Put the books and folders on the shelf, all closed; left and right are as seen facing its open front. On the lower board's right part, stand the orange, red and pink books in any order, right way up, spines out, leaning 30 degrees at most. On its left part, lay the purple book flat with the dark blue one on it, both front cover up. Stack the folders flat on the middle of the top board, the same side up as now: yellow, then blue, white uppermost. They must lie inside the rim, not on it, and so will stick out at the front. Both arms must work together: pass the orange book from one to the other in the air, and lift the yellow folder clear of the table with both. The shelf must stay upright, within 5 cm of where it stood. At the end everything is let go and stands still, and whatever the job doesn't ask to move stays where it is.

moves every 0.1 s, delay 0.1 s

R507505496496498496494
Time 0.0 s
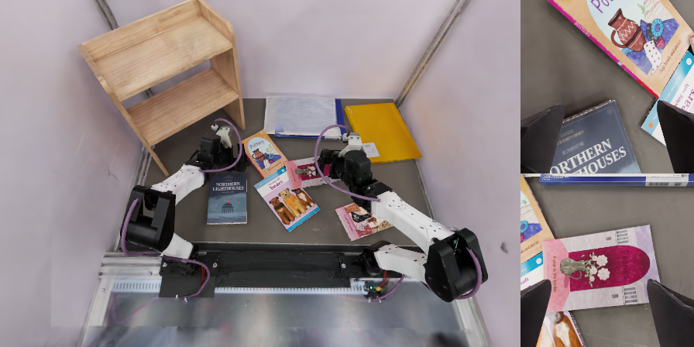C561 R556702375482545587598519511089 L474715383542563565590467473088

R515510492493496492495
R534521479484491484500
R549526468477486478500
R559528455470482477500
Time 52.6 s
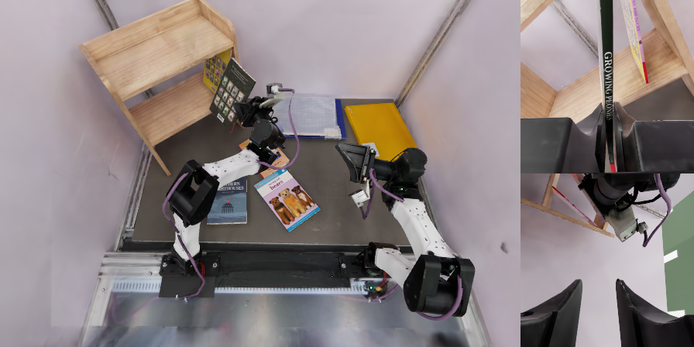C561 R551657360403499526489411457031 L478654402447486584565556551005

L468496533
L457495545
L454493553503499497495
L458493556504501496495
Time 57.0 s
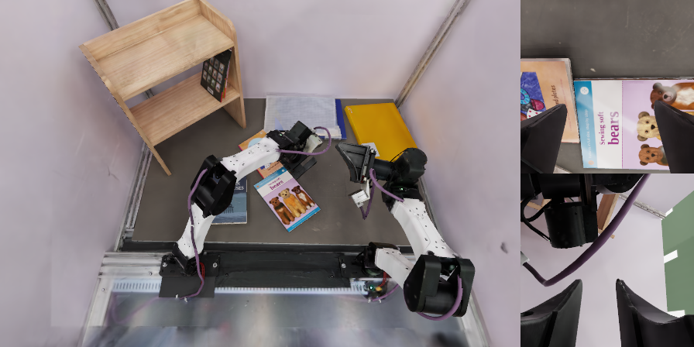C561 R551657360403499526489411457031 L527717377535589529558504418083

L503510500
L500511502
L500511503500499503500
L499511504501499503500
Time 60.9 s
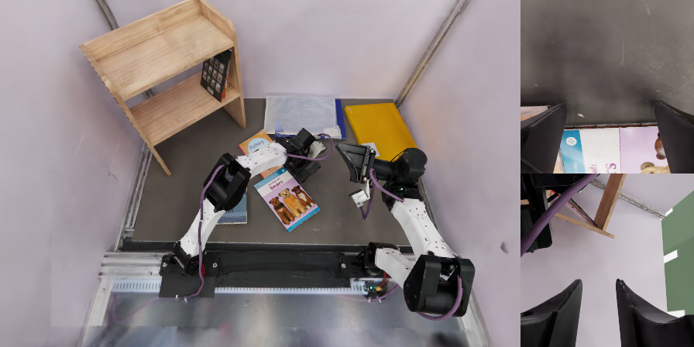C561 R551657360403499526489411457031 L533732381538589527556501417083

L495510495498500502500
L495510495498500503500
L495510495498500503500
L495510495498500503500
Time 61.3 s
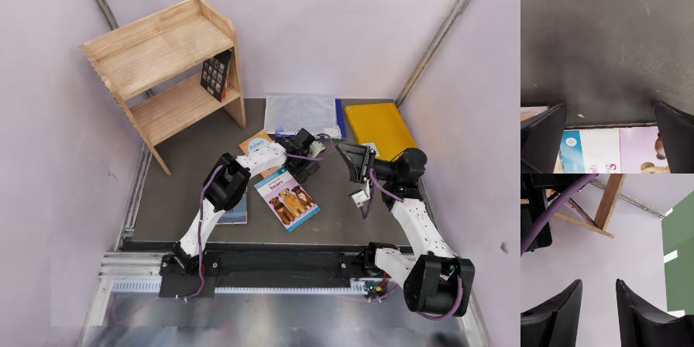C561 R551657360403499526489411457031 L533732381539588526556501417083

L495509495498500503500
L488506492498498503500
L482503488498496503500
L472504484497490503500
L463504481496483504500
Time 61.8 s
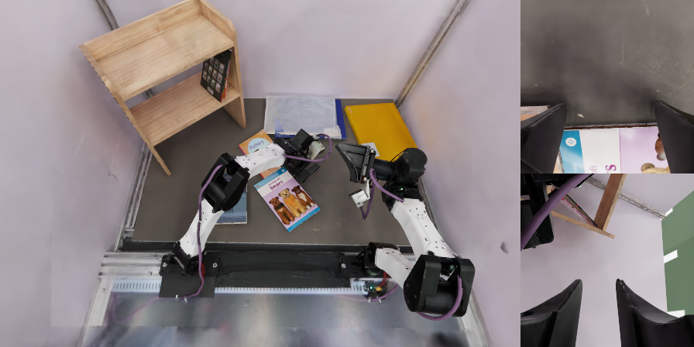C561 R551657360403499526489411457031 L533732380540587528556501417083

L456504477495478505500
L454504477495474506500
L454504475494472506500
L454504473494471506500
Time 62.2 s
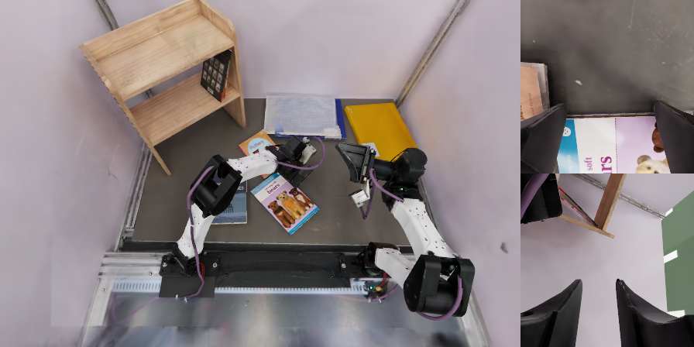C561 R551657360403499526489411457031 L526732376537586534567500426083

L455504471494471505500
L457504468494471505500
L460504466494471505500
L461504465494471505500
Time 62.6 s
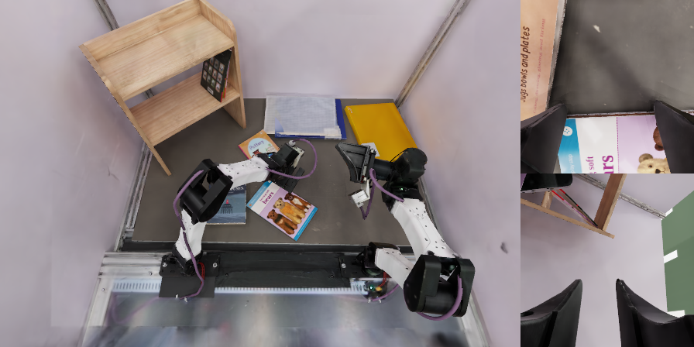C561 R551657360403499526489411457031 L517732369529587540582499442083

L462505463494472505500
L463505461494472505500
L465505460494473505500
L467505459494473505500
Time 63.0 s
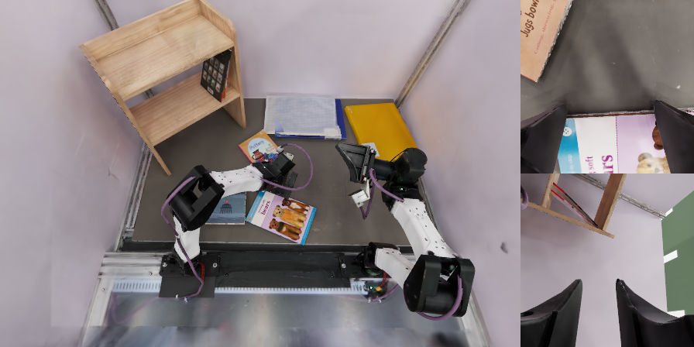C561 R551657360403499526489411457031 L510732362521587545592498461083

L468505457494473505500
L469505454494473505500
L471504456494476506500
L473504459493478506500
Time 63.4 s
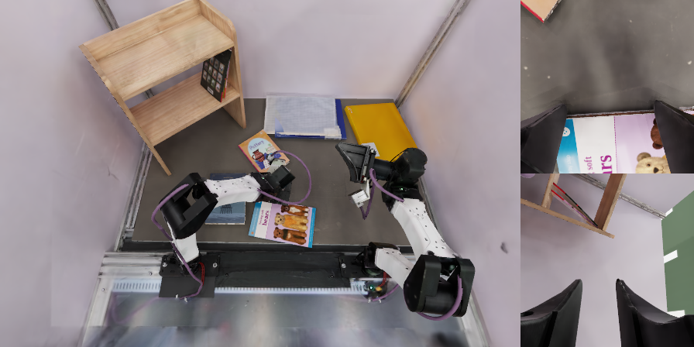C561 R551657360403499526489411457031 L506732353512586549598497481083

L475503468493483506500
L477503474494486505500
L478502480494490505500
L480501483494493506500
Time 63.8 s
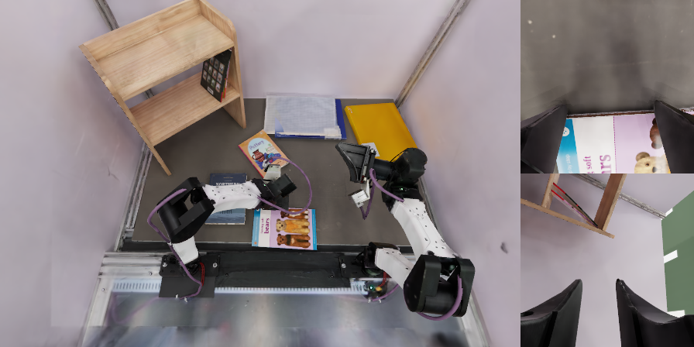C561 R551657360403499526489411457031 L505732347506587549600497493083

L482499486494495506500
L483498487494496506500
L483493491494496506500
L484489495495497506500
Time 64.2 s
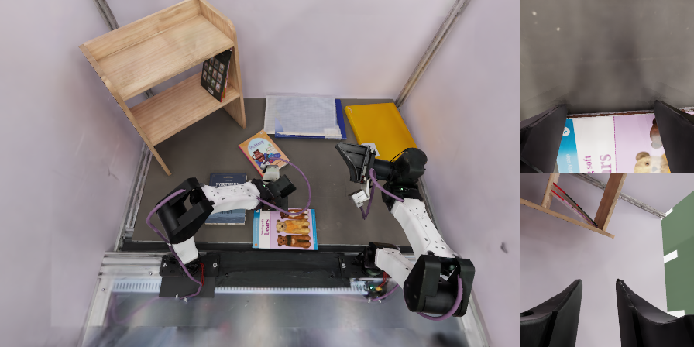C561 R551657360403499526489411457031 L504732346505587549600496496083

L485478497495497505486
L488466500497497504486
L496465491500506510490
L502467480503515516500
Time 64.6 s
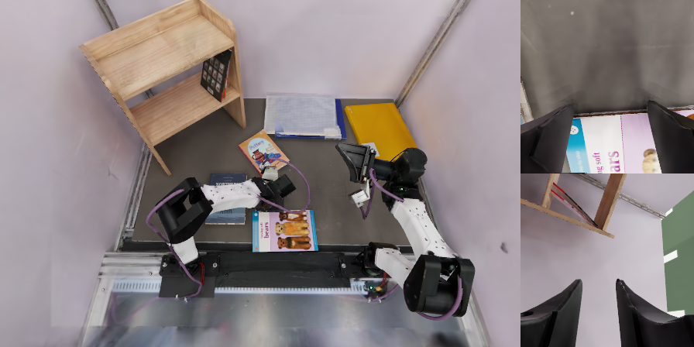C561 R551657360403499526489411457031 L501731343500590543600502496070

L506470465506528524500
L508474455508538532500
L504477453511542537460
L501478455514544540460
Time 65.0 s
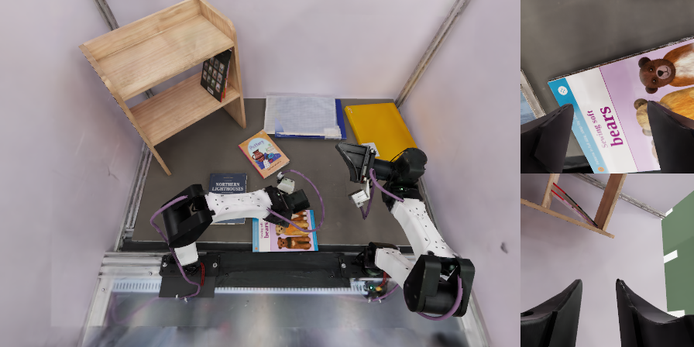C561 R551657360403499526489411457031 L506726330496589545592520467064

L499476458518544539471
L500473460520545538500
L502472465522543535500
L503471469523541533500
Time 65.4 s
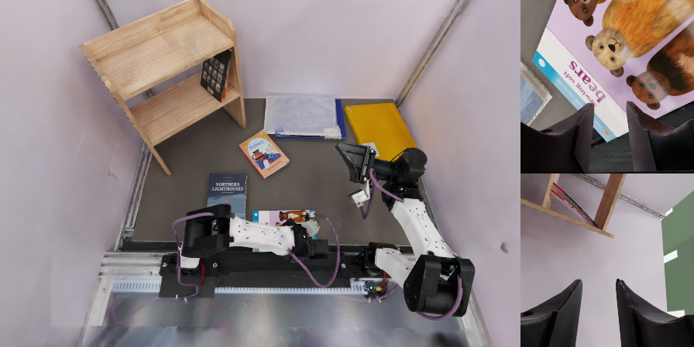C561 R551657360403499526489411457031 L509726311492582557554552434030

L504471477523535527500
L505470483522530523500
L505471493518522516500
L505471498516517511500
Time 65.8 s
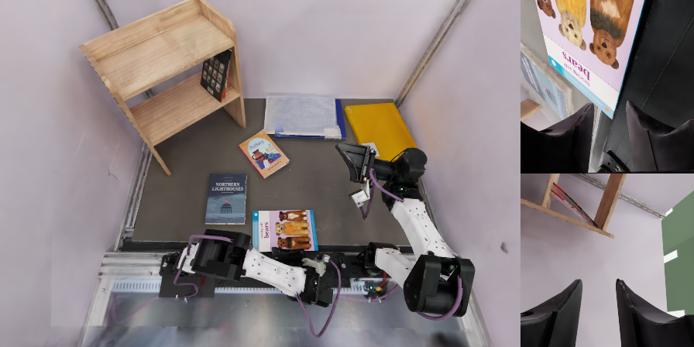C561 R551657360403499526489411457031 L510725298496570571512571430030

L505473505512510506500
L505475507510506503500
L505477508508504501500
L505478508508503500500
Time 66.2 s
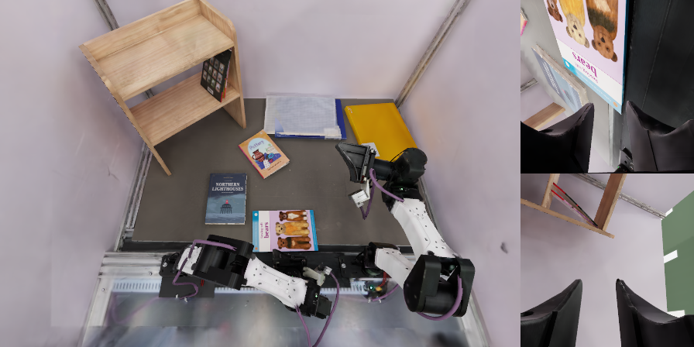C561 R551657360403499526489411457031 L510723297498566575500575434030

L505479507507502500500
L505479507507502500500
L504481506506502500500
L502486505505501501500
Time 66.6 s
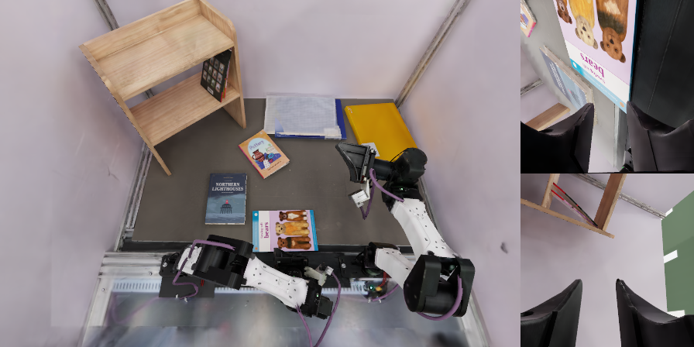C561 R551657360403499526489411457031 L511721298500564577499577436030

L499492503503501501500
L499496501
hold
hold
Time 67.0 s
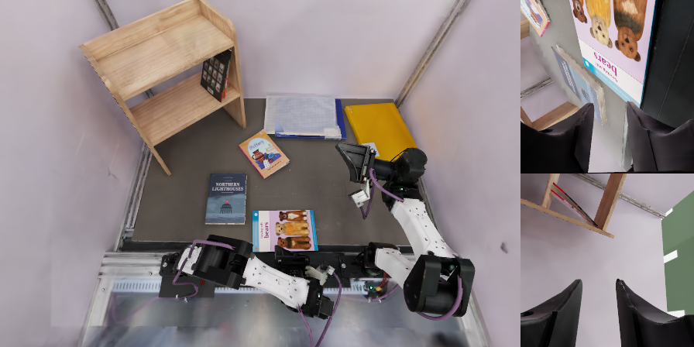C561 R551657360403499526489411457031 L511718299500561579498579439030

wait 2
L498508501
L497515503
L497523504
L497529505
L499530507501499500500
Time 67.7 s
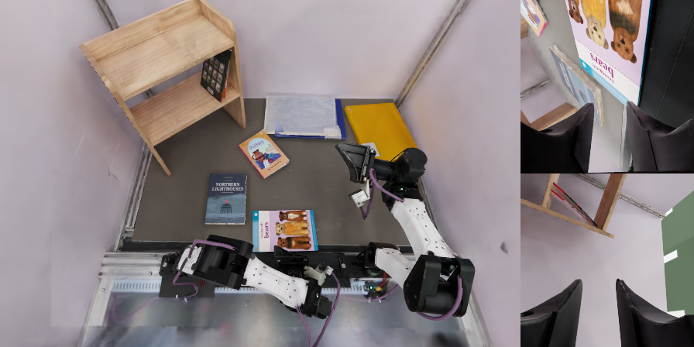C561 R551657360403499526489411457031 L511720299500561579498579439030

L500531509504499500500
L500529512505499501500
L499526516505499500500
L499521518503499499500
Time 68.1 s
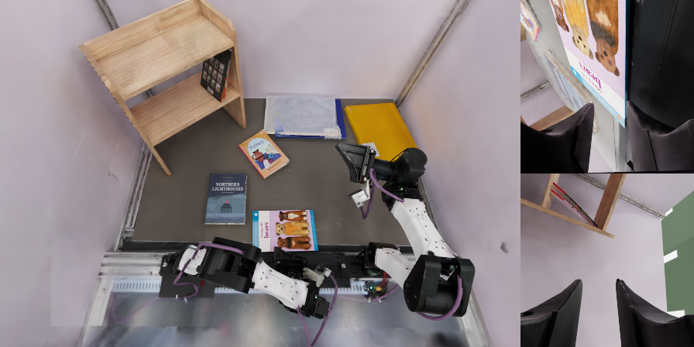C561 R551657360403499526489411457031 L511727300501559581497581441030

L499519519
L499517518
L499515518
L499513516
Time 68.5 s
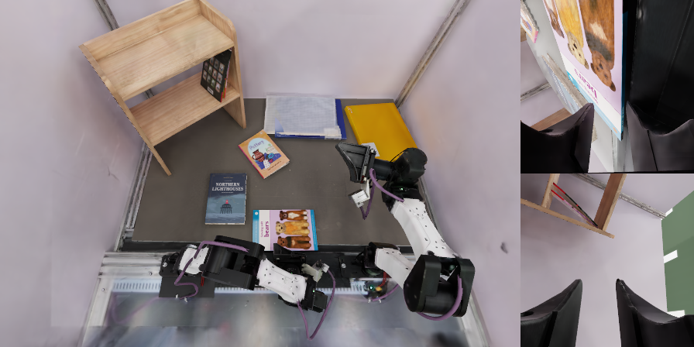C561 R551657360403499526489411457031 L511730304501557582498582443030

L499512514
L499509511
L499507508
L498500507
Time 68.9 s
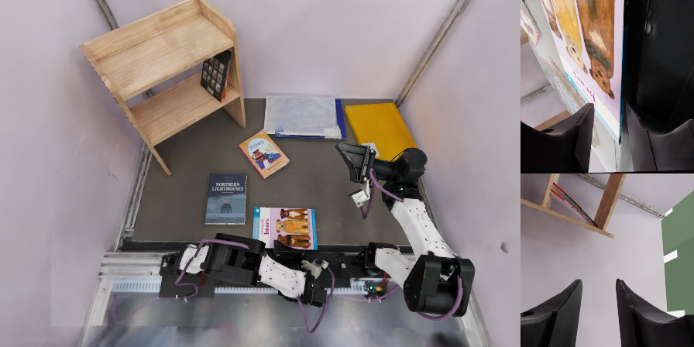C561 R551657360403499526489411457031 L511731307501557582497582444030

L498493507
L497487509502499499491
L498480512506498499491
L497476515511499499488
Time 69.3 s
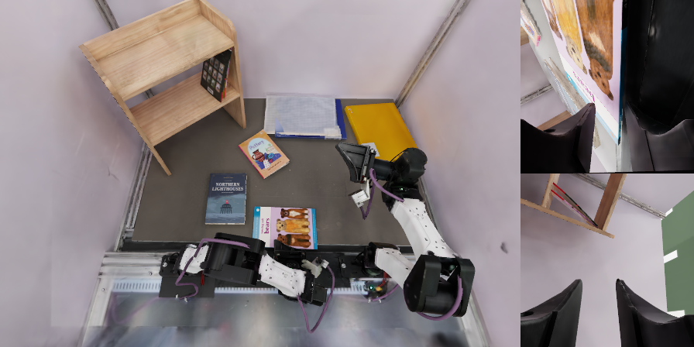C561 R551657360403499526489411457031 L511731308501556583497583444025

L498473518516499499494
L501475518519499498489
L502478517521498497493
L502485515518499498485
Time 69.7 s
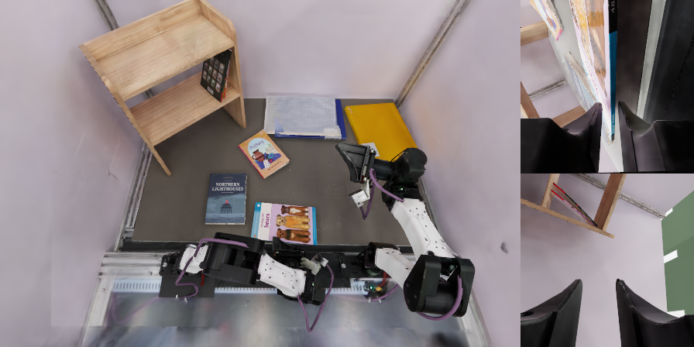C561 R551657360403499526489411457031 L510726310501548588496588452014

L500491513515499499490
L499491511511499499494
L500489510508499498495
L501485510508499499495
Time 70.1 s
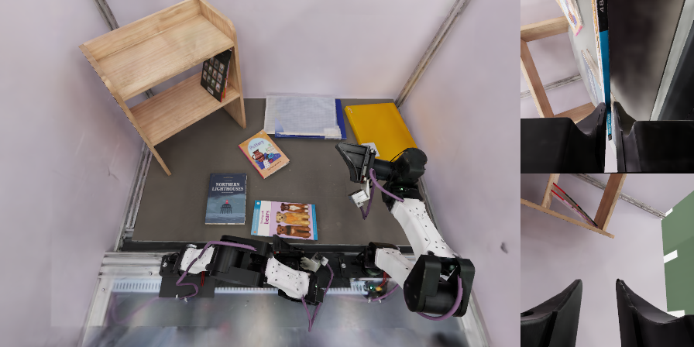C561 R551657360403499526489411457031 L510723312501536593497593464005

L501481510509500499495
L502472510510499499495
L501466511511500500495
L496462519508499503495
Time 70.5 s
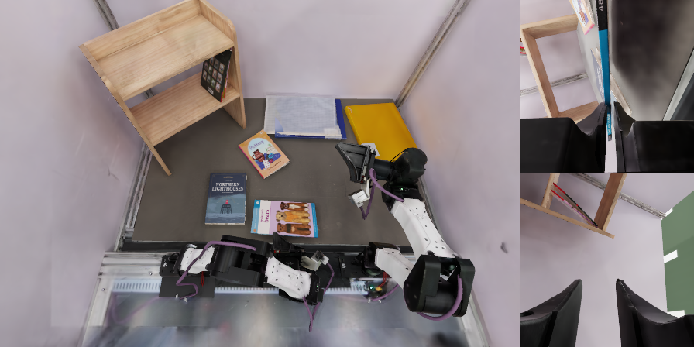C561 R551657360403499526489411457031 L510719313501531595498595469005

L489462528505499507495
L482458537502499509495
L477452543501500511495
L476451543502501511495
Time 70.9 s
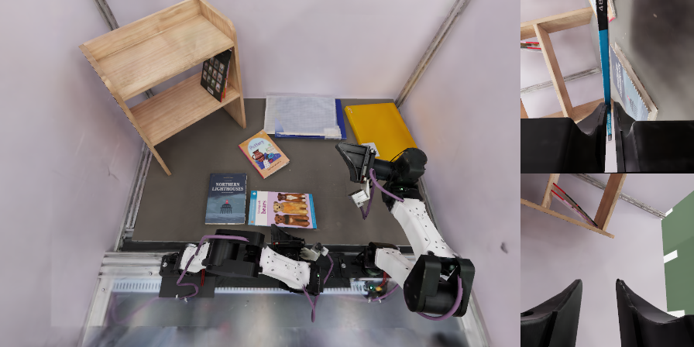C561 R551657360403499526489411457031 L507710320497529596493595471005

L478455542503502512495
L478458541504501512495
L477460541505501512495
L476458541506500509495
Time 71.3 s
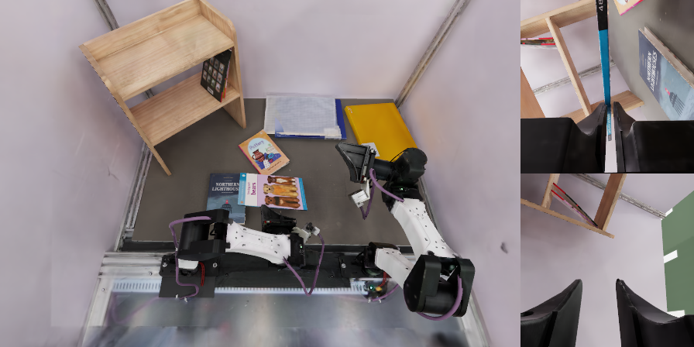C561 R551657360403499526489411457031 L499698332493530595485594469005

L475456540507499508495
L475455538509497506495
L475455537510496505495
L472456535510494505495
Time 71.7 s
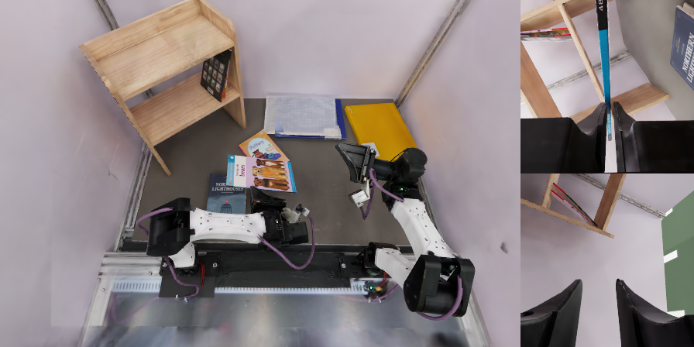C561 R551657360403499526489411457031 L491686343489528595479593470005

L470456534510493503495
L468454533511491501495
L466455532512489499495
L464457530513487497495
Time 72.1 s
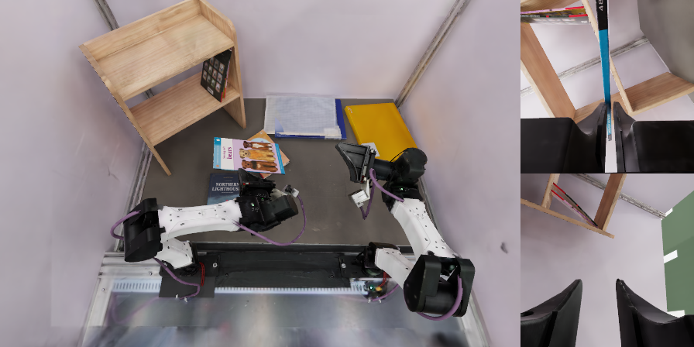C561 R551657360403499526489411457031 L481675353482523596477594473005

L463459529513486495495
L461463527514484492495
L459466525515483489495
L457472525517481487495
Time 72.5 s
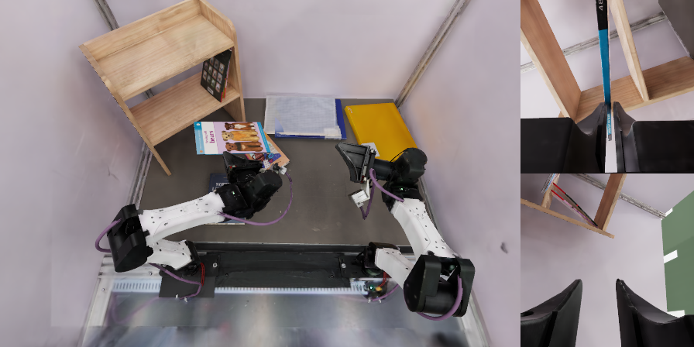C561 R551657360403499526489411457031 L470665362470515594481596479005

L455478524518480486495
L453484527517480487495
L453489529516481489495
L456497535514485492495
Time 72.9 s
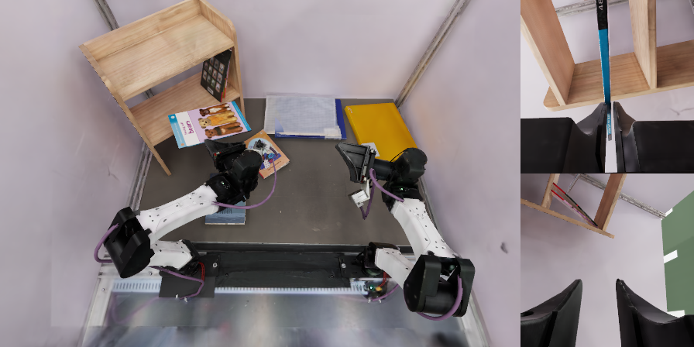C561 R551657360403499526489411457031 L458660369454508588490599486005

L459503539512490495495
L465506541511496496495
L470505543512502497495
L477503539512506497495
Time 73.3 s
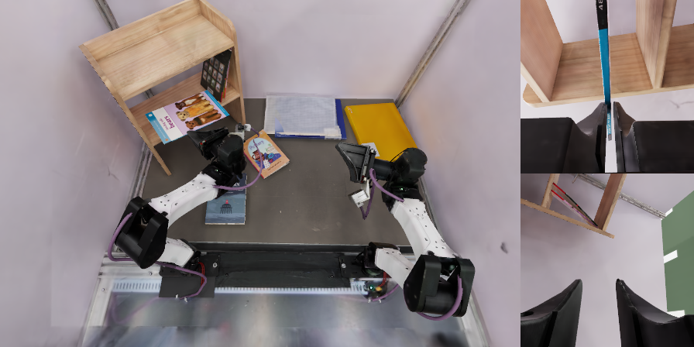C561 R551657360403499526489411457031 L441662380436503577494599491005

L482502535512508498495
L489499527511508498495
L493496522511508498495
L498494515510507498495
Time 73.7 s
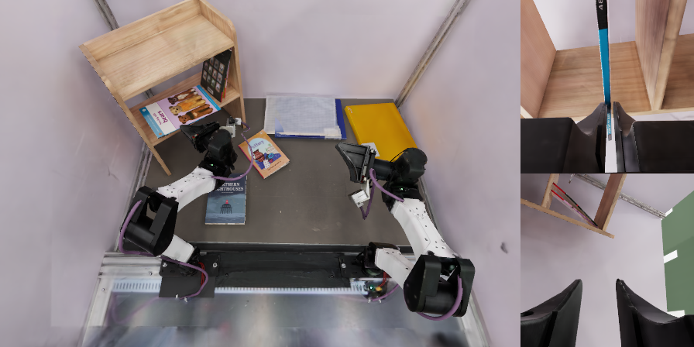C561 R551657360403499526489411457031 L434666388436501577493600494005

L499493511509507497495
L500493507509506497495
L500494506508505497495
L500494505508505497495
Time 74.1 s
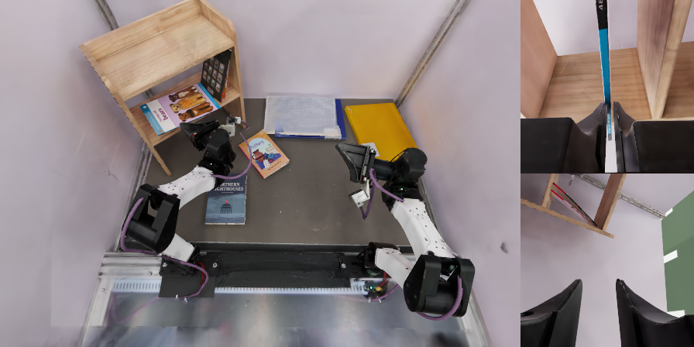C561 R551657360403499526489411457031 L434666390438500578493600495005

L499494505508504497495
L499494505508504497495
L500493503507503498495
L501493502506502498495
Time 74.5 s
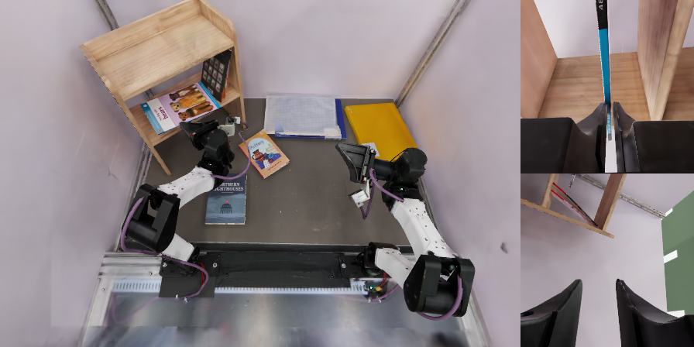C561 R551657360403499526489411457031 L433666391440498580494600498005

L501495501504501499495
L501497500
hold
hold
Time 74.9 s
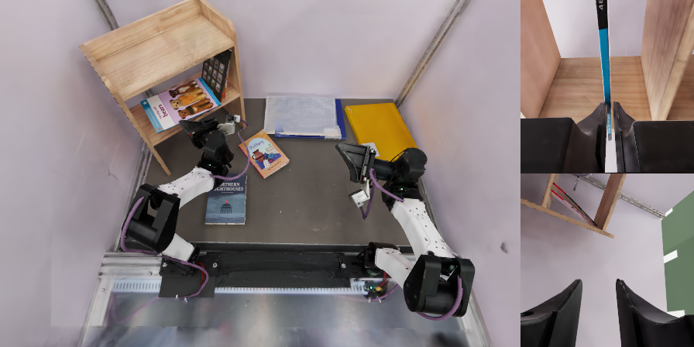C561 R551657360403499526489411457031 L434664391441495581495600503005

hold
hold
L500506502499493500495
L499512504499487500495
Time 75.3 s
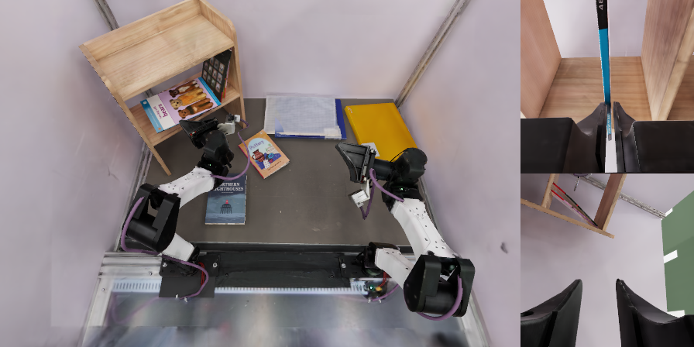C561 R551657360403499526489411457031 L434664391441495581495600503005

L487520511499487499495
L474519515500490498495
L471510515503494495495
L473506516504497492495
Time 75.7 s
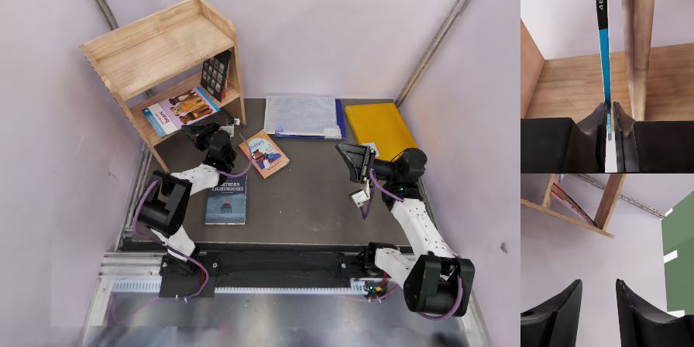C561 R551657360403499526489411457031 L432674394435499576492599494005

L487504515504500492495
L496504515503502493495
L500499512500502493514
L500495509497501492511
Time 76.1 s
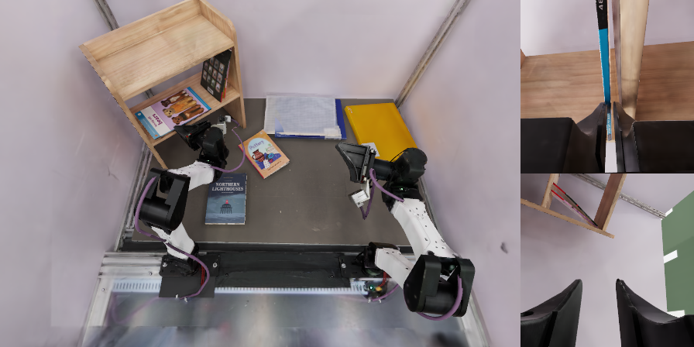C561 R551657360403499526489411457031 L424678397432501573497600496005

L499490508489500487524
L498489506482500482514
L496491503474500476511
L494500497467500471500
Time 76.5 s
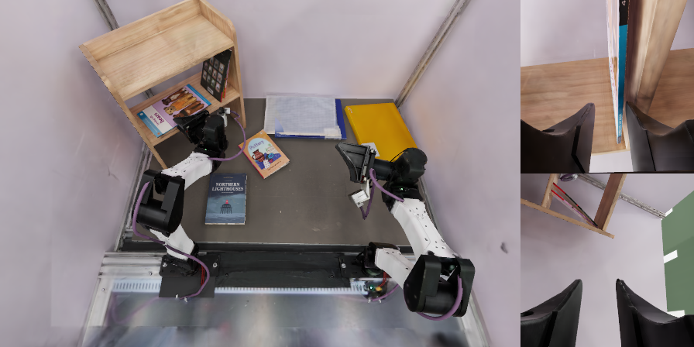C561 R551657360403499526489411457031 L425674401434513574508599490029

L496508489464500471500
L498513482463499471500
L505517474468498478500
L511522465474498485500
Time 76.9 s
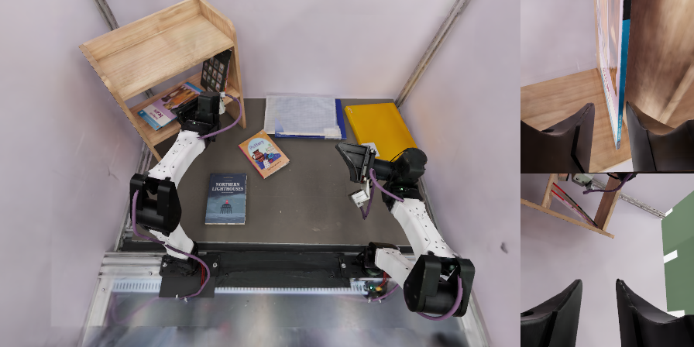C561 R551657360403499526489411457031 L424669405441539571528592473029

L518520456483498494500
L522510453492497502500
L531507468497500499500
L532507480498501496500
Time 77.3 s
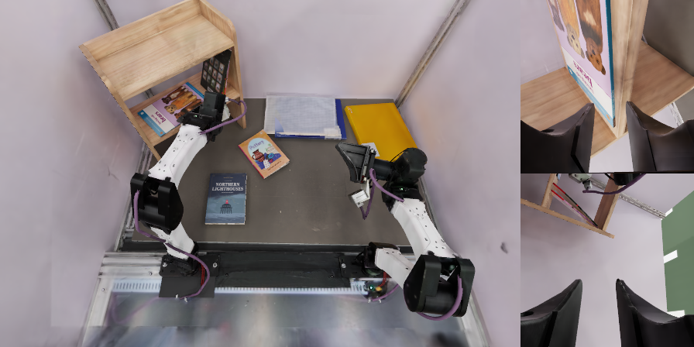C561 R551657360403499526489411457031 L431676398446555564536584458029

L538516498496502489500
L549527509493505484500
L561539524490509480476
L566546531488512478476
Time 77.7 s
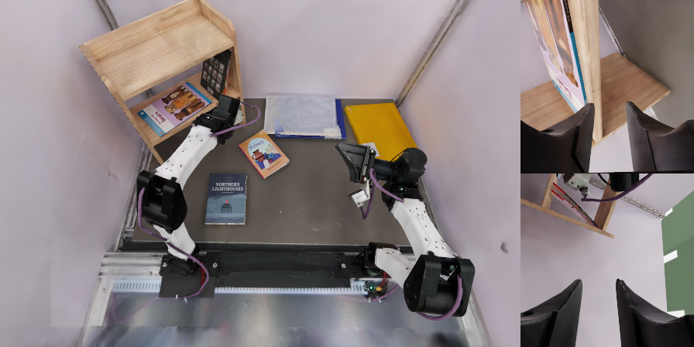C561 R551657360403499526489411457031 L443681399456561566542579455025

L563548535488513477484
L560547538489513476500
L560545540491513474500
L561544544494513472500
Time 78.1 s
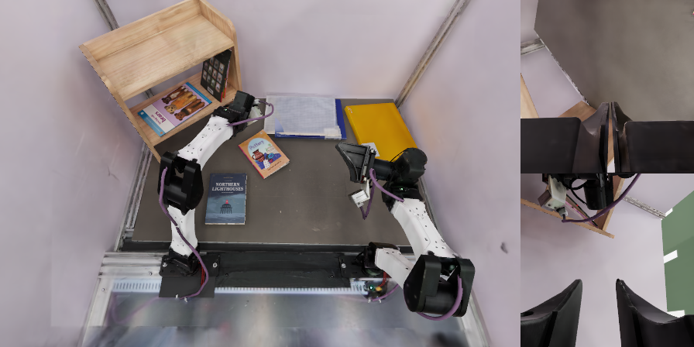C561 R551657360403499526489411457031 L462698411478575562550563440001

L558540544496512472500
L554537543498511472500
L544528538499509475500
L537520534500508478500
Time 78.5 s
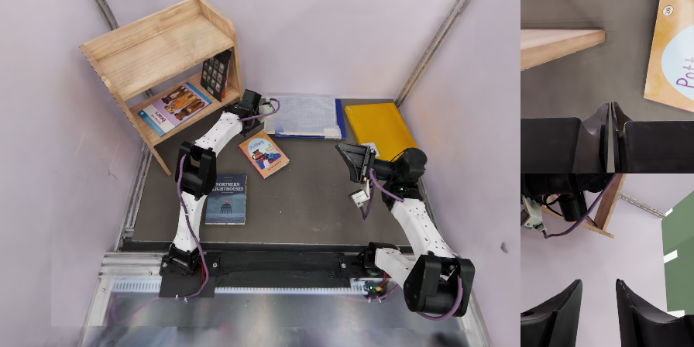C561 R551657360403499526489411457031 L477712423503581559554548431001

L528509525501506483500
L522502519502504487500
L514495511501502491500
L508492507501501494500
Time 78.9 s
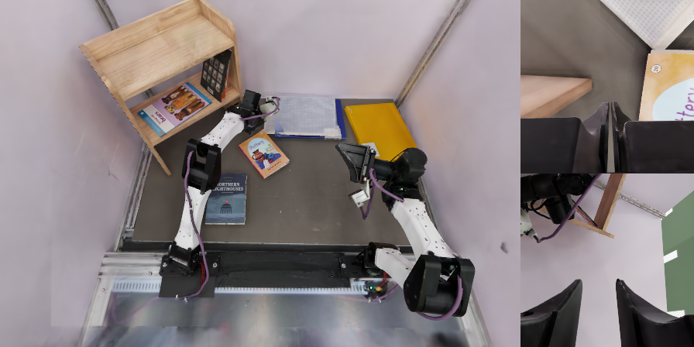C561 R551657360403499526489411457031 L485721431520580557556539427001

L504491505501499496500
L501493503
L500494502
L499494501
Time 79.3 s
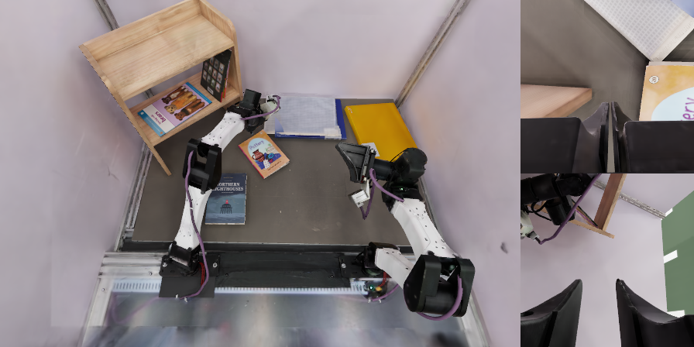C561 R551657360403499526489411457031 L487720432524578558557538427001

L499494501
L499496500
L499499499
L499502497
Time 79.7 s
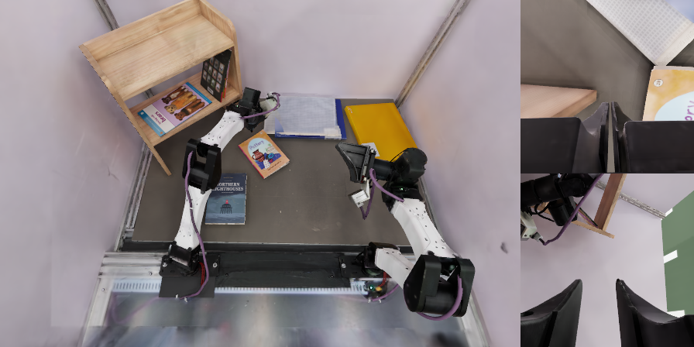C561 R551657360403499526489411457031 L488718434524577560558537428001

L499503497
L499503497
L500502498
L500502499
